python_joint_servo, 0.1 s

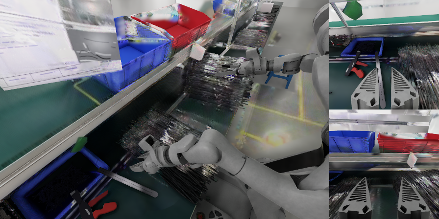R joints -127 4 8 -163 5 -16 7, 357 -262 383, 94 -1 -35, 0 -100 1, 119. L joints 77 18 -19 -129 -21 61 -1, 474 399 168, 69 8 -72, 5 -100 -6, 47. Base. Camera 150 665 818, 42 -64 -64, -84 -55 0
right.servo_j([-2.217, 0.074, 0.146, -2.846, 0.079, -0.286, 0.114])
right.gripper.move(0.119)
left.servo_j([1.351, 0.321, -0.335, -2.246, -0.365, 1.065, -0.022])
left.gripper.move(0.047)
base.move(0.000, 0.000, 0.000)

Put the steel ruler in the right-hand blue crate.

left.servo_j([1.240, 0.298, -0.337, -2.100, -0.372, 1.147, 0.010])
left.gripper.move(0.048)
